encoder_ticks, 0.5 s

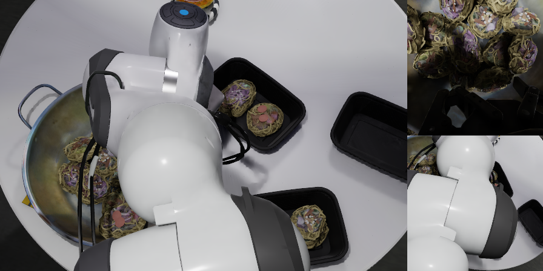R joints -15 51 -10 -84 22 128 77, 650 -236 34, -1 19 -98, 92 -37 -8, 88. Camera 141 -13 1105, 40 -25 -88, -53 -85 0
1880,2628,1935,1091,2299,3500,2928,88

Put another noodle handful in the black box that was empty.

1879,2627,1936,1091,2298,3501,2929,28
